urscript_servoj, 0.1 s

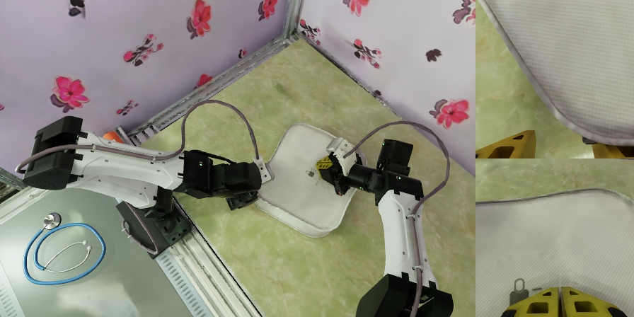R joints 33 142 121 -42 -52 -56, 393 112 101, -20 81 -55, 97 24 -1, 0. L joints -39 59 27 -28 -14 -19, 214 192 71, 52 -9 -85, -24 -97 -5, 36. Camera 30 2 837, 25 32 -91, 78 -62 0
servoj([0.5818, 2.4747, 2.1087, -0.7265, -0.9020, -0.9806]) # right
rq_move(255) # right
servoj([-0.6816, 1.0367, 0.4744, -0.4941, -0.2498, -0.3251]) # left
rq_move(156) # left

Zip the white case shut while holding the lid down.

servoj([0.5811, 2.5021, 2.0904, -0.7642, -0.8537, -0.9821]) # right
servoj([-0.5154, 0.9994, 0.4500, -0.3387, 0.0074, 0.0637]) # left
rq_move(157) # left
